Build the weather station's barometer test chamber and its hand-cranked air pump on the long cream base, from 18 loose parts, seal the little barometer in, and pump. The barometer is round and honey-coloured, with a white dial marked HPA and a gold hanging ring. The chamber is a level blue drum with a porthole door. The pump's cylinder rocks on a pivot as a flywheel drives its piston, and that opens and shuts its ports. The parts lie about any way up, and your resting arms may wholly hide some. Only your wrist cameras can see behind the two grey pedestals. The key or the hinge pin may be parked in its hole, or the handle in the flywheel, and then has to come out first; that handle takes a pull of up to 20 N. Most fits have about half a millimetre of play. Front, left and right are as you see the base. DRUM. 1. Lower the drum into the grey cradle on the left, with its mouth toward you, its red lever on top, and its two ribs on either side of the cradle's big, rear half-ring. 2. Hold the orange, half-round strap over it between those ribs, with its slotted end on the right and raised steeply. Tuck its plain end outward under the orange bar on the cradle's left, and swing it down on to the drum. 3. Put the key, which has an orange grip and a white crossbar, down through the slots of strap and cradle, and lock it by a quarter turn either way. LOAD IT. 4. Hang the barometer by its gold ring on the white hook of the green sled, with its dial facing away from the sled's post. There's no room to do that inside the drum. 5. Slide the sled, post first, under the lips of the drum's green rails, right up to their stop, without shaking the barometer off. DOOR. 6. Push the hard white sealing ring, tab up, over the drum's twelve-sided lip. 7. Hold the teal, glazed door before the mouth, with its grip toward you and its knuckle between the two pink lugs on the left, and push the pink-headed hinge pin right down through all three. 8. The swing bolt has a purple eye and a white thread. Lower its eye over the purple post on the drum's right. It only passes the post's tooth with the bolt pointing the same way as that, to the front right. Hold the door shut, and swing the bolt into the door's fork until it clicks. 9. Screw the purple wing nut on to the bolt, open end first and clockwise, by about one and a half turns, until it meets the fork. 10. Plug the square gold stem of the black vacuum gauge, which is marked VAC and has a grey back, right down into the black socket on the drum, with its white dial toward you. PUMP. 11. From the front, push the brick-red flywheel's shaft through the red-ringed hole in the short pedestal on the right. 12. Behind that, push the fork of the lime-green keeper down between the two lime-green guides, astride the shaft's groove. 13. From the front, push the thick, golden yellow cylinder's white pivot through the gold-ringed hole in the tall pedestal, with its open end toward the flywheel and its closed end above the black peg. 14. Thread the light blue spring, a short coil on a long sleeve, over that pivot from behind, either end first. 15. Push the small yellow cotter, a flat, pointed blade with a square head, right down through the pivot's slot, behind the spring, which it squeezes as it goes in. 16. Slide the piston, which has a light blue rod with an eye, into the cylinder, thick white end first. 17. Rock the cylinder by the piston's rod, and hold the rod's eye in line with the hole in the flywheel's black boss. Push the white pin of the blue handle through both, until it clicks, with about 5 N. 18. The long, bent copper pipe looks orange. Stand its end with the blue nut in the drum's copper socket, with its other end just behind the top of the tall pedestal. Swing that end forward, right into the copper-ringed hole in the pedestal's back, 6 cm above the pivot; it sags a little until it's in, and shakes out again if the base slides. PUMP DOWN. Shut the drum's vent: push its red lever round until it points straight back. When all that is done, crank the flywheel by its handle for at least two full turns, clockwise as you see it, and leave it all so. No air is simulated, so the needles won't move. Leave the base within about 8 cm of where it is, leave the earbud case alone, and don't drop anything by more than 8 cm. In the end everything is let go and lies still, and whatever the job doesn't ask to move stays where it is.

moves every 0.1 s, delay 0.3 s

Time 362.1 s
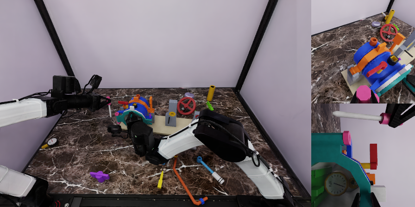C540 R467616378468499595502400500013 L444606388572543555566482427014

L512466494521509496490
L512466493521509496490
L512466493521508496490
L514466492520509496490
